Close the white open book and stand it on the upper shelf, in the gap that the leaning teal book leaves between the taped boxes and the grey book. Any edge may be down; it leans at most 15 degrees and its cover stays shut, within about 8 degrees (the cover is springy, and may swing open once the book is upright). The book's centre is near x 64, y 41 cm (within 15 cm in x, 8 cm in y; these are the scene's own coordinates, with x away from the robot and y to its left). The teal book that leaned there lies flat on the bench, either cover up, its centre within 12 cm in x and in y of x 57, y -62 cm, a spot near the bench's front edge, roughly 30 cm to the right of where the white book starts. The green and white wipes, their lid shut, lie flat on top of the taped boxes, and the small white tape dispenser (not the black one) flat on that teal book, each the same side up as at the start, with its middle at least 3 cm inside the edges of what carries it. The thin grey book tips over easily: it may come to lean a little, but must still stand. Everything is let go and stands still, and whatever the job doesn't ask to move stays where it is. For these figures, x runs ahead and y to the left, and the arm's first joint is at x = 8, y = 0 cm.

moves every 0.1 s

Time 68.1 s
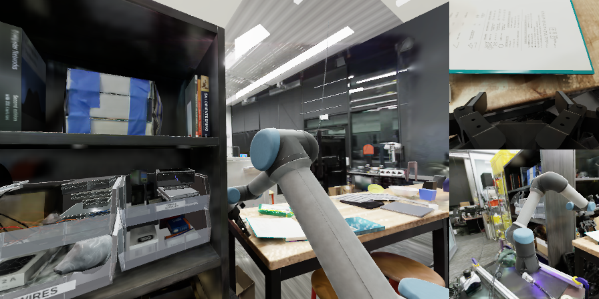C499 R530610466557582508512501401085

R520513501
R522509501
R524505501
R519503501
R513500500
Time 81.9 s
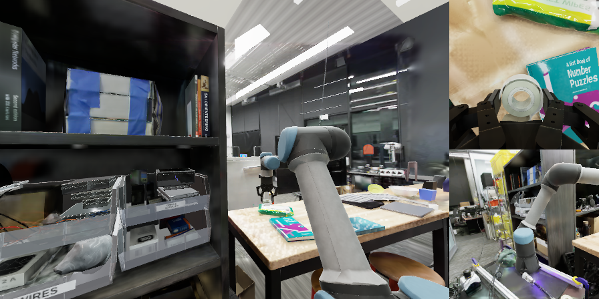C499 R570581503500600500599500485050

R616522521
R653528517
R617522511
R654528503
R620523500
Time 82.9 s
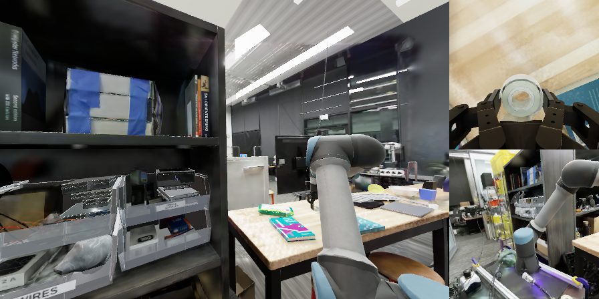C499 R652595502500600500599500485050

R606521472
R620524461
R616524457
R600521460
R573516470
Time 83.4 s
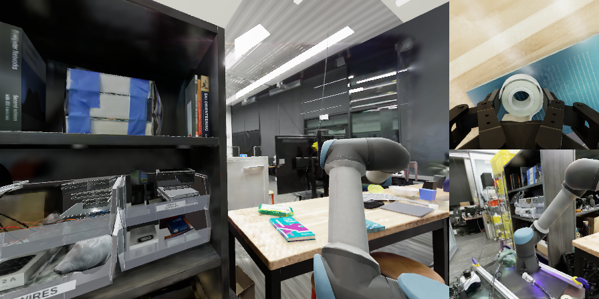C499 R686601491500600500599500485050

R545511481
R525507491
R512505497
R506504500
R503504501
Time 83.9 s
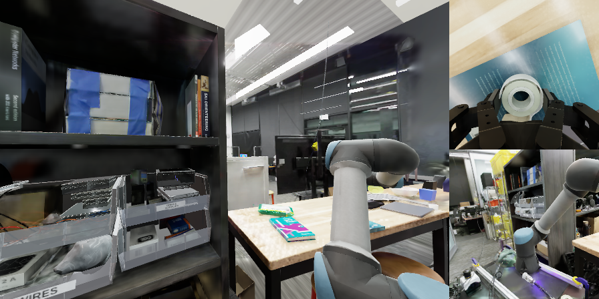C499 R694602487500600500599500485050

R502503501
R501502501
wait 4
R499501500
R499502500
R499503500
R499504500
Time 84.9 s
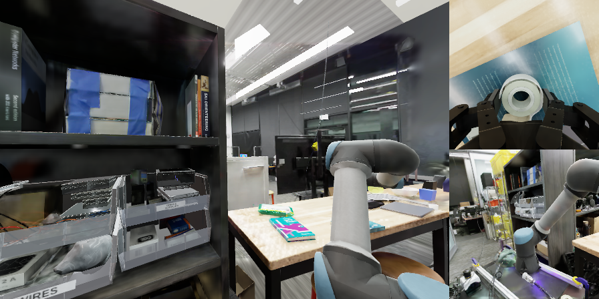C499 R695603488500600500599500485050

R499505500
R499505499
R498505499
R498506499
R498506499
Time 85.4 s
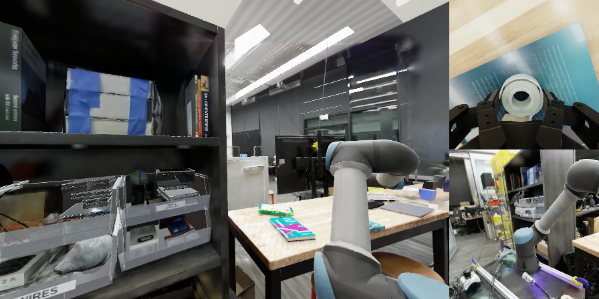C499 R695604488500600500599500485050

R498507499
R498506499
R498506499
R498506499
R498506499
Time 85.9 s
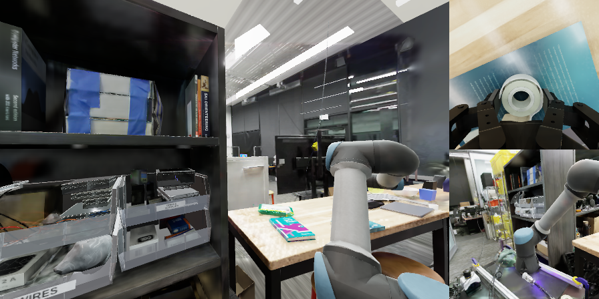C499 R695605488500600501599500485050

R498506498
R498506498
R498506498
R498506499
R498507499
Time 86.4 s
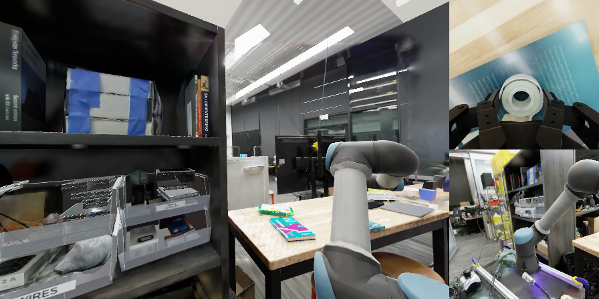C499 R695606488500600501599500485050

R498506499
R498505499
R500500500
hold
R500499500
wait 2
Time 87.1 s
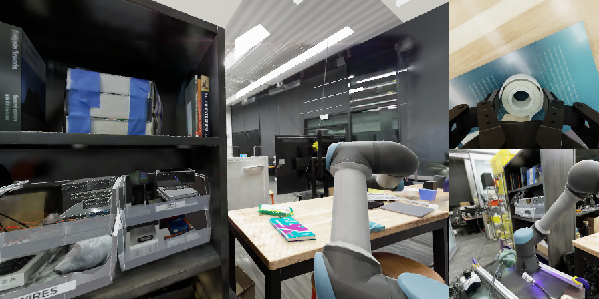C499 R695606488500600500599500485050

hold
hold
hold
R499500499500500500535
R499500500500500500535
R499500500501500500535
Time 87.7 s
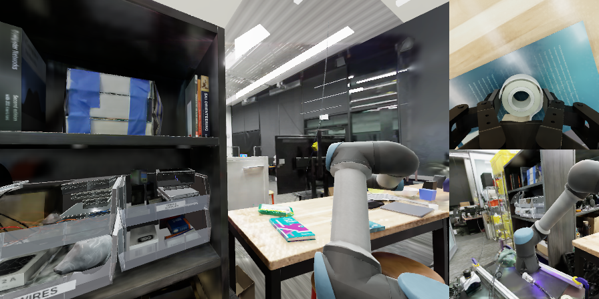C499 R695606488500600500599500485051

R500500500501500500535
R500500500501500499533
R500499500500500499518
hold
R500498499
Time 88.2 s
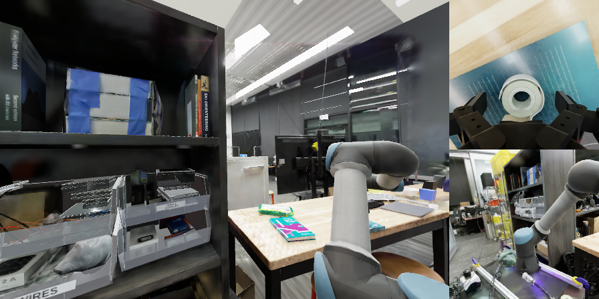C499 R695607488500600501599500485085

R500498500
R500498500
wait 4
R498485500500501501500
R497470500500502500500
R482458501501509500500
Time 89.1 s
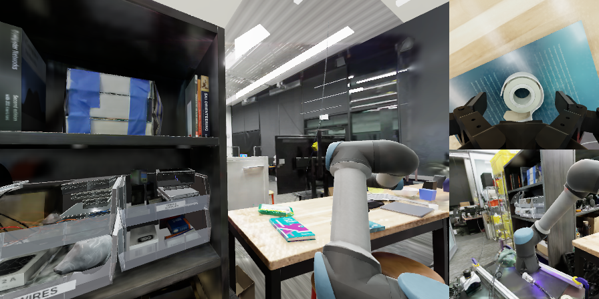C499 R695603488500600500599500484085

R469452502501516500500
R455450503501522500500
R446451503500527501500
R440452503500529501500
R438453502500531501500
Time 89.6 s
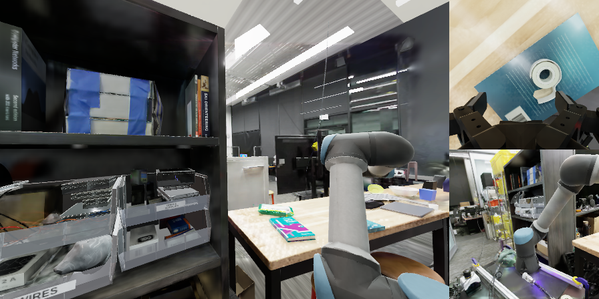C499 R682588489501600501593500462085

R436453502500531501500
R436453502500532501500
R435454502500532501500
R435454502500532501500
R435454502500532500500
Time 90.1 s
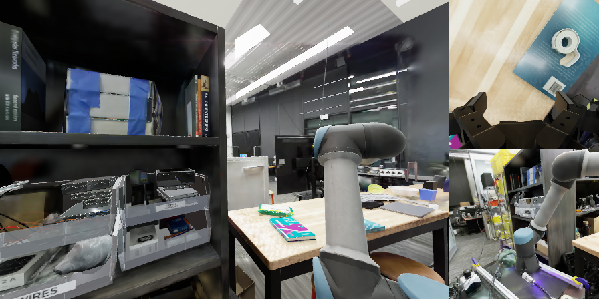C499 R663574490500600501575500434085

R435454502500532500500
R451465501500524500500
R467476501500516500500
R481486501500509500500
R491493501500504500500
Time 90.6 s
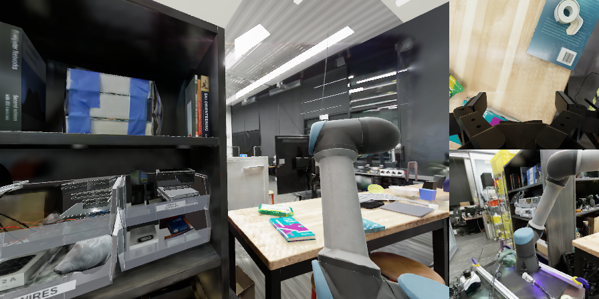C499 R649564490500600500558500419085

R496497501
R499498500
hold
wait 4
R497505502500502500500
R489519505500506500500
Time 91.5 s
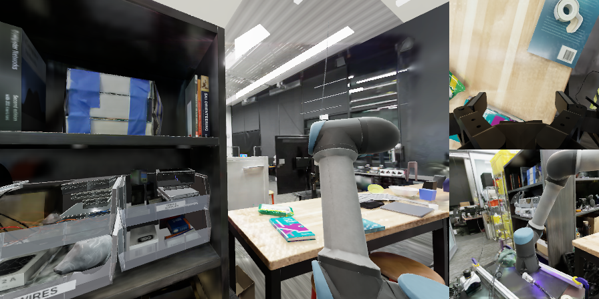C499 R648563490501600500557500418085

R476538508500512500500
R461561511500519501500
R447581511500525501500
R436595508499529501500
R429601503499531501500
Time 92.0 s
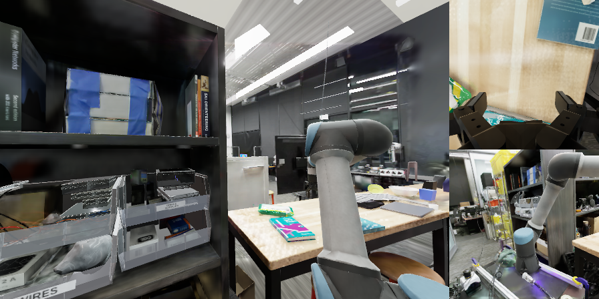C499 R637580493501600501539501408085

R429598498499531501500
R436587493499527501500
R449569492499521501500
R465548492499514501500
R479531494499508501500
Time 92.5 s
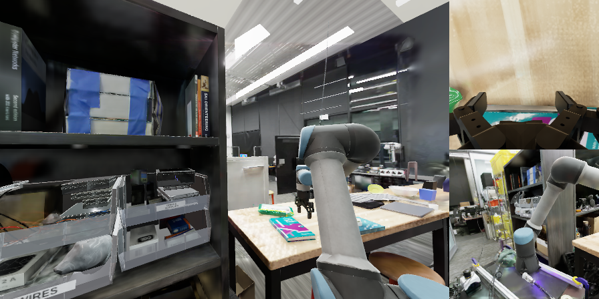C499 R620602492501600501515501401085

R488519496499505501500
R493513497
R496510497
R497508498
R498507498
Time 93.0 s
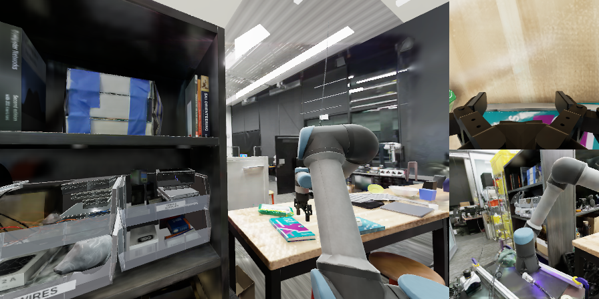C499 R618605492500600501512501401085

R498505499
R499503499
hold
hold
hold
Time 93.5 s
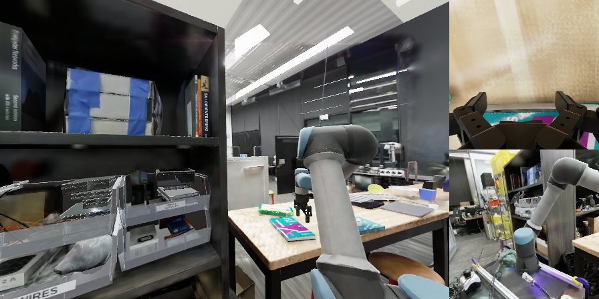C499 R617606491500600500511500401085

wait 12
R499504500
R497510500
R495516500
R494521500
R489523500499498500500
R486523500
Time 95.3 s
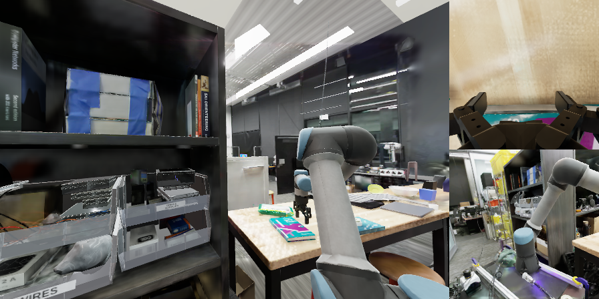C499 R616609492500600501512501401085

R483523500499496500500
R485520500499497500500
R483516502499494500500
R482512505499491500500
R479509507499488500500
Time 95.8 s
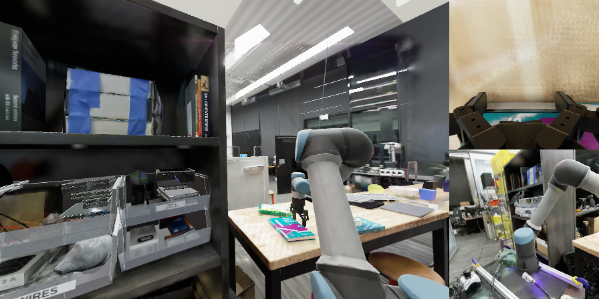C499 R612612493500600501517501401085

R478508509499487500500
R477507509499486500500
R477506509499486500500
R476506509499486501500
R475505508499485501500
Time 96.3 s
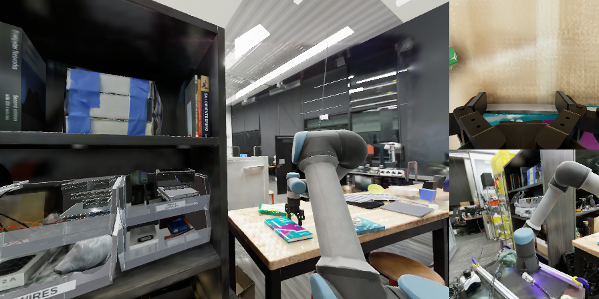C499 R606613496501600501531500405085

R474505508499485501500
R475505507499485501500
R474505507499485500500
R474505506499485500500
R474505505499485500500
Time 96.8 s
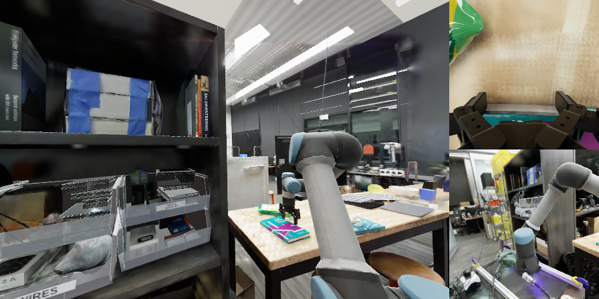C499 R599613498500600501545500411085

R474505505499486500500
R474505504499486500500
R474506503499485501500
R474506502499485501500
R474506502500485501500
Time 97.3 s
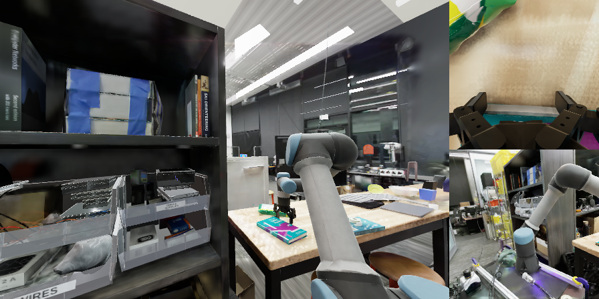C499 R592613499500600500558500419085

R474505501500485500500
R474505500500486500500
R473505499499485500500
R473505498499485500500
R473505498499485500500
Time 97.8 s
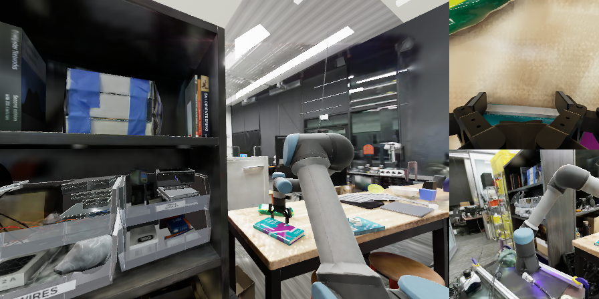C499 R585613499500600501570500428085

R474506497499486500500
R474506496499486500500
R474506495499485500500
R474506495499485500500
R475506494499485500500
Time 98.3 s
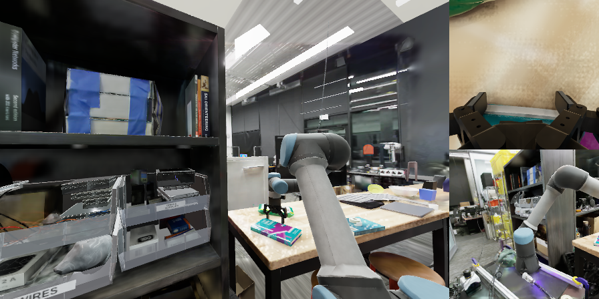C499 R577613499500600501580500440085

R475505493499485500500
R475505491499485500500
R475505490499485500500
R475504490499486500500
R476504489499486500500
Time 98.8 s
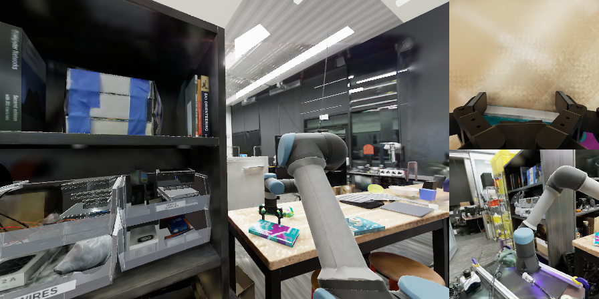C499 R570614497500600500588500452085

R476503489500485501500
R476503488500485501500
R476502488500485501500
R476502487500485500500
R477502486499485500500
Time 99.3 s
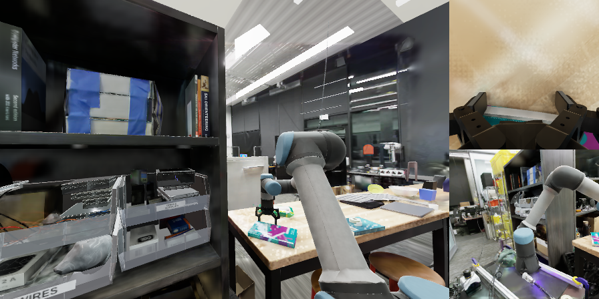C499 R564614494500600501594500466085

R477502485499485500500
R478502485499486500500
R478502484500486500500
R479502483500486500500
R479502482500485500500
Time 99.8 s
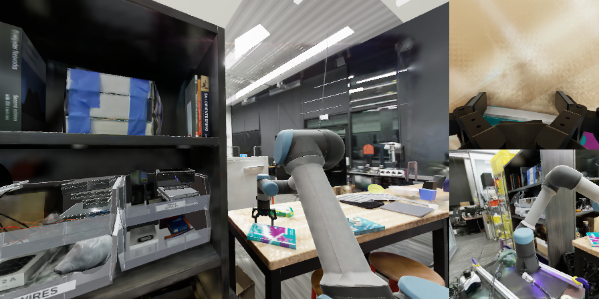C499 R558614490500600500598500481085

R480502482500485500500
R481502482499485500500
R481502481499485500500
R482502481499485500500
R482502481500486500500
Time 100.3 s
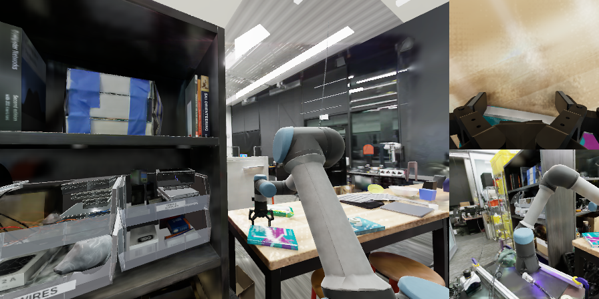C499 R552614485500600500600500496085

R483502480500486500500
R483502479500485500500
R484502478500485500500
R484502478499485500500
R485502478499485500500
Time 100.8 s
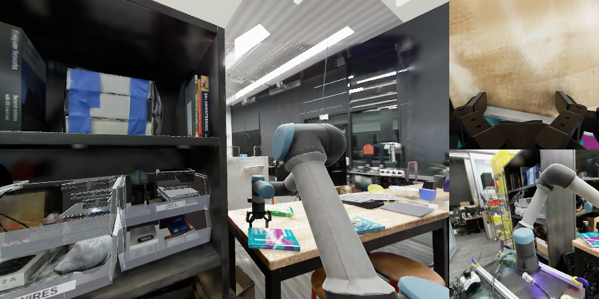C499 R548614480500600500599500511085

R486502477499485500500
R487503477500485500500
R487503477500486500500
R490502477500487500500
R492502476500489500500
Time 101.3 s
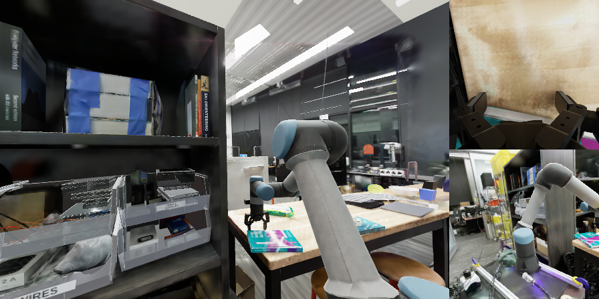C499 R544614473500600500597500526085

R497502476499492500500
R500502475499495500500
R503502474
R505502475
R506502475
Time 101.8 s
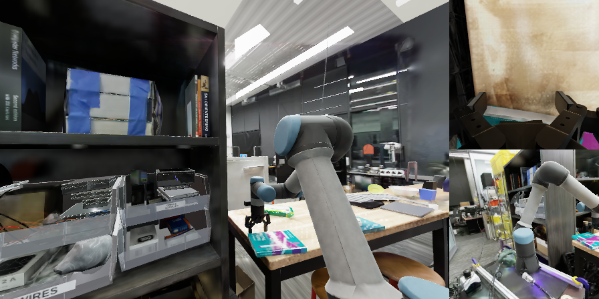C499 R544614467500600500595500531085

R507502475
R507502474
R508503475
R508503475
R508503475
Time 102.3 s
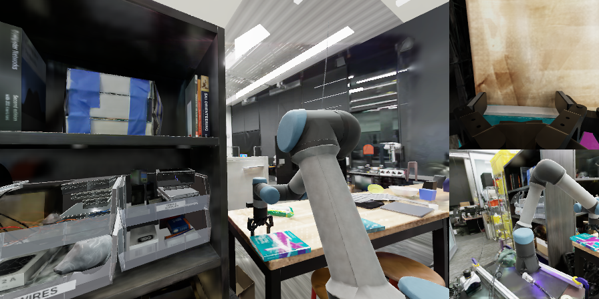C499 R546614460500600500595500531085

R508502475
R508502475
R508502475
R508502475
R506502481
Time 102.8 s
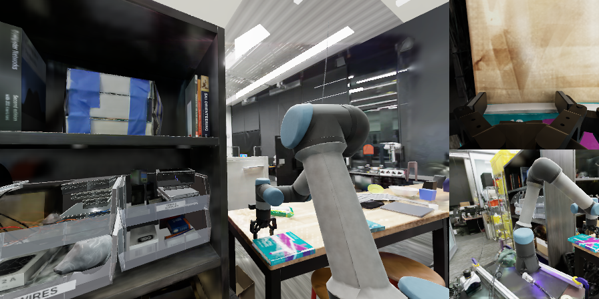C499 R548614453500600500595500531085

R504502486
R502487493
R501472498
R506456494501504506500
R511444489503507512500
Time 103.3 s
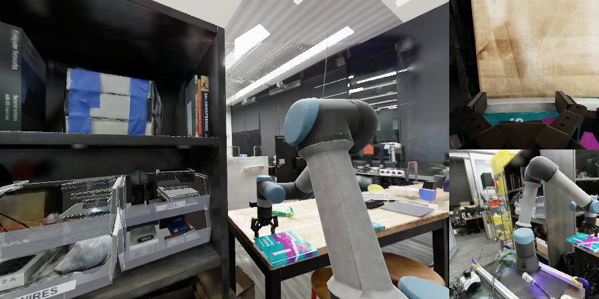C499 R549608450499600500595501531085

R518437482505511518500
R523434475506514522500
R526433470507515525500
R527433468507516526500
R528433466507517527500
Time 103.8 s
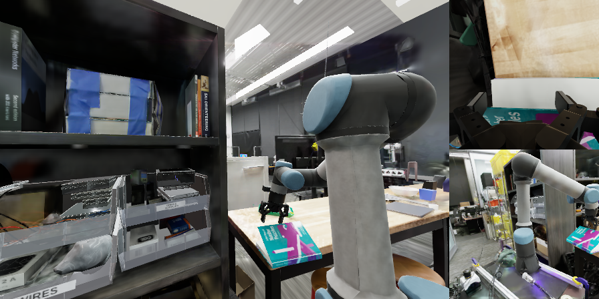C499 R556587444477597509596521518085

R528433466507517527500
R528433466507517528500
R528433466507517528500
R528433467507517528500
R528433467507517528500
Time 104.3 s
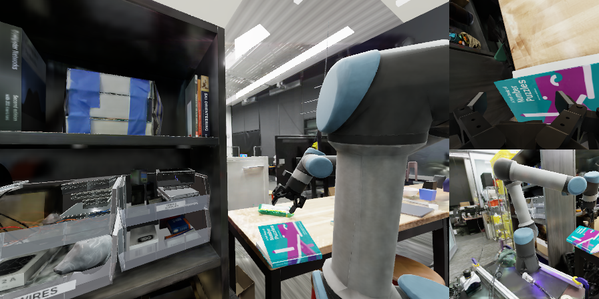C499 R565566434453586522588547504085

R521449475506513521500
R514466483504509514500
R507482490502505508500
R503492495501503504500
R501498498
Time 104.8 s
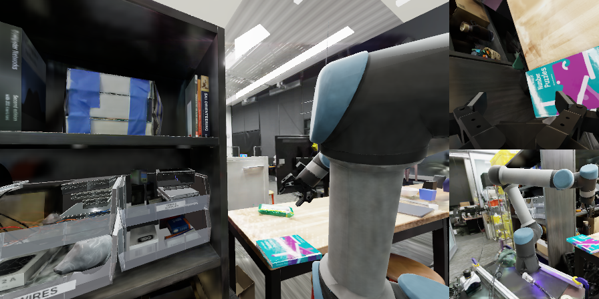C499 R570555429444577530581559499085

hold
hold
R499502500
hold
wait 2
R507483493501504507500
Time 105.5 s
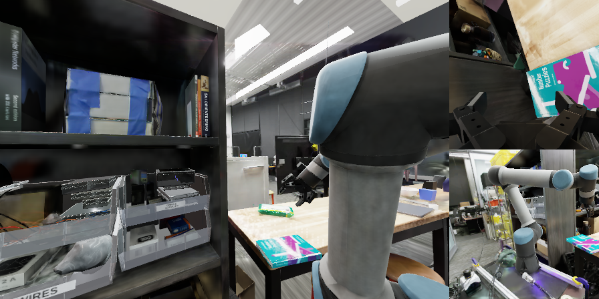C499 R570556429443576530580560498085

R514466485503508513500
R514467485503507513500
R512472488503506510500
R507481493503504506500
R504489497502502503500
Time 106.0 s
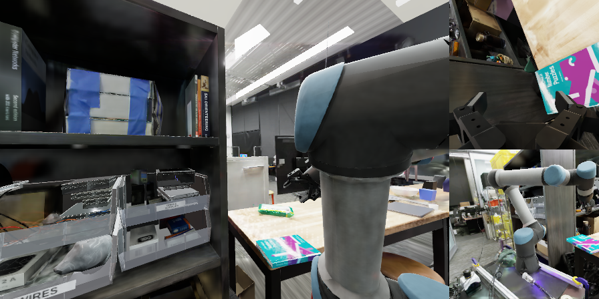C499 R573549425437569535573569494085

R502493499
R502495500
R501497501
R501498501
hold
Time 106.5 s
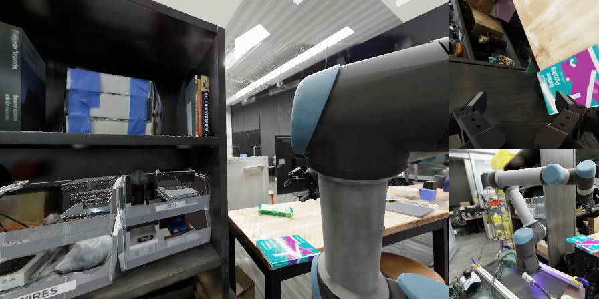C499 R573547425437568537572569495085

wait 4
R503506500
R514522502498501503500
R528545503496502506500
R544572501494504511500
R556596495494507517500
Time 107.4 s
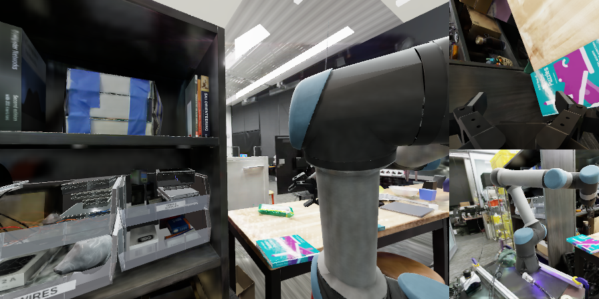C499 R579556426435567536569572492085

R562614485494509522500
R548592484496508519500
R543597474498511522500
R535596465501514525500
R526597458505518529500
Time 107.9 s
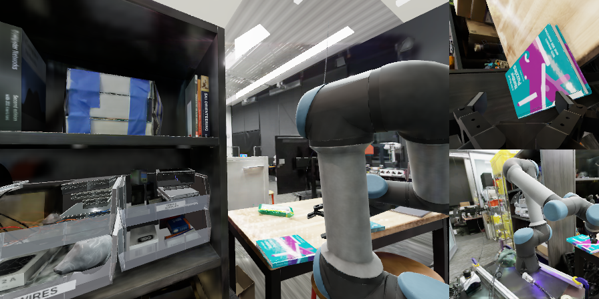C499 R595586421426553540551584483085

R514590454509522532500
R501574456512525533500
R490553463515527531500
R483532473516528528500
R480514482516527524500
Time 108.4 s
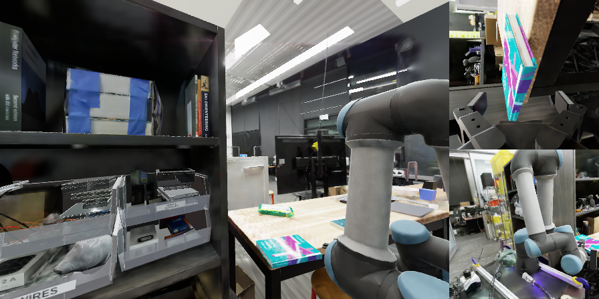C499 R597608408426523563518597486085

R482502491514524519500
R486496496511518514500
R490495499507512509500
R494496500504507505500
R496497500502504503500
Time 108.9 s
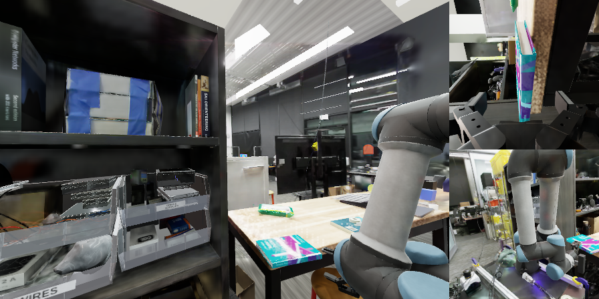C499 R593608406436506577503600494085

R497498500501502502500
R498498500
hold
hold
hold
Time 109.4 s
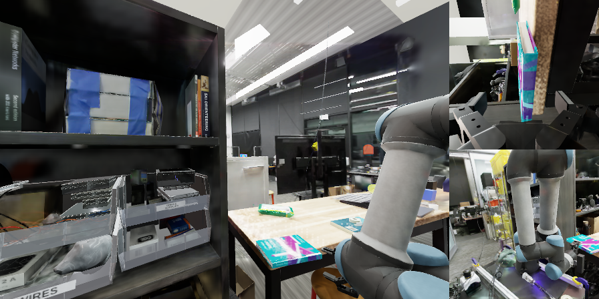C499 R593608406437505578501600495085

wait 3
R498502504
R493505513499500499500
R485508525
R476509536
R468507543
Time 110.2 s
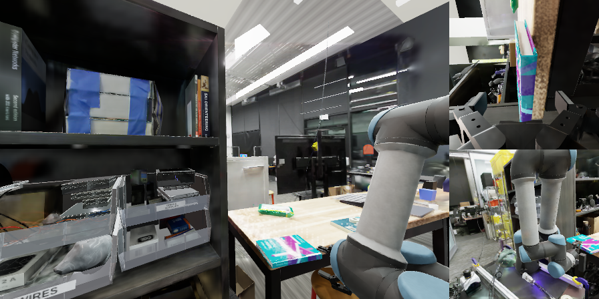C499 R589609411437505578501600494085

R465504542
R468501535501500500500
R477500524
R486499515
R493499508
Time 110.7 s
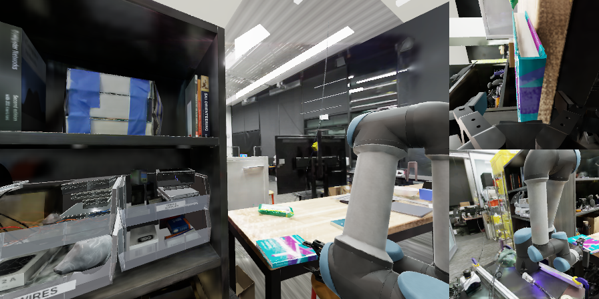C499 R581610421437505578501600495085

R497500504
R500500502
hold
hold
hold
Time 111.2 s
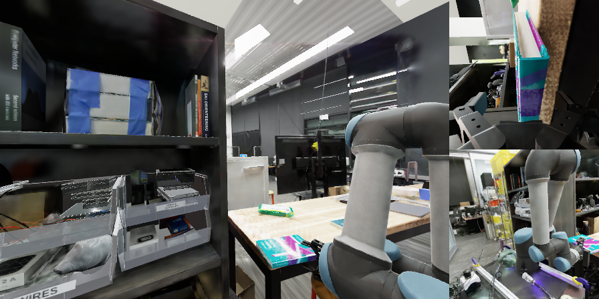C499 R580610421437505578501600495085

hold
hold
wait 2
R499500500500500500460
R500500500500500500460
R500500500500500500460
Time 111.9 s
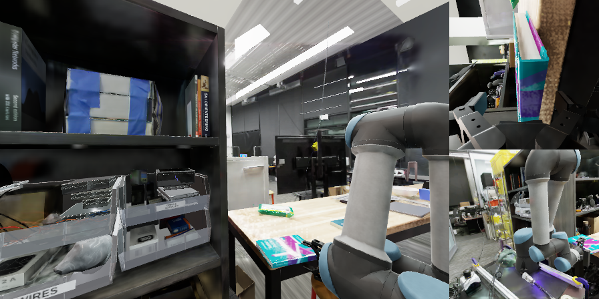C499 R580610422437505578502600495080

hold
R499500500500500500460
R499500500500500500460
R500500500500500500460
R500500500500500501460
